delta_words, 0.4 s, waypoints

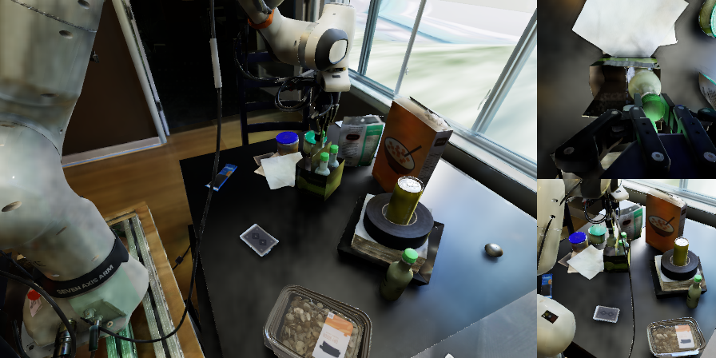R 154 439 719, -4 100 -1, 65 3 76, 26. Camera 627, -1 65 76, 100 2 0

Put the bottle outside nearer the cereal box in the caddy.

R right 1 down 26 tipright 2 close 25
